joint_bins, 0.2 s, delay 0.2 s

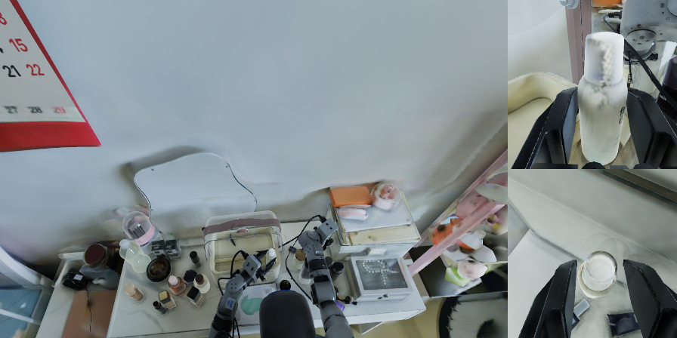R joints -66 -10 -10 45 44 21 -74, 406 -249 99, 36 -67 -65, -88 -48 0, 35. L joints -23 23 -8 -28 -23 35 -24, 312 2 179, 62 -78 -5, -79 -62 -1, 34. Camera -64 76 1107, 65 -4 -76, -7 -100 -1

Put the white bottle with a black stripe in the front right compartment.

126 128 127 132 127 126 128 0 129 128 128 127 128 129 128 153
